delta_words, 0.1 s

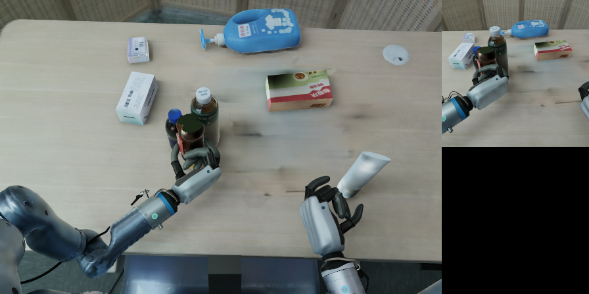R 243 692 240, 56 61 56, -71 -1 71, 71, tips -46 79 124, -60 139 133, -60 81 85, -71 68 75, -75 71 47. L -65 732 369, -21 18 96, 98 4 21, 54, tips -10 85 125, 3 133 140, 8 93 80, 28 73 79, 49 83 86. Camera 834, 0 89 45, 100 0 0

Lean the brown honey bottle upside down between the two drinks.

R right 0 open 6t500500500i500500500 L down 8 away 2 tipaway 0 close 45t500500500i500500500
